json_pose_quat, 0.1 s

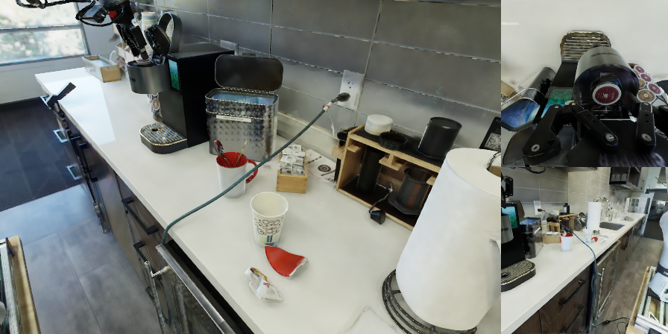R 588 452 323, 27 -2 -96, -4 100 -3, 72. Camera 233 -585 548, 53 65 -54, 78 -62 2
{"arm": {"position": [0.588, 0.452, 0.323], "rotation": [0.136, -0.020, 0.990, -0.012], "gripper": 0.072}}

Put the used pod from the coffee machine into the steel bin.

{"arm": {"position": [0.598, 0.463, 0.303], "rotation": [0.128, -0.023, 0.992, 0.000], "gripper": 0.073}}
